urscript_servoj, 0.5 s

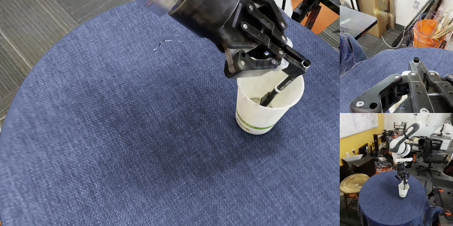R joints -25 36 8 -106 32 92 27, 470 17 152, -42 75 -50, 87 49 1, 9. Camera 764 115 540, -31 -34 -89, -74 67 0
servoj([-0.4359, 0.6223, 0.1387, -1.8501, 0.5662, 1.6011, 0.4647])
rq_move(229)

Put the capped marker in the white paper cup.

servoj([-0.4248, 0.6872, 0.1288, -1.8112, 0.5422, 1.6365, 0.4467])
rq_move(255)
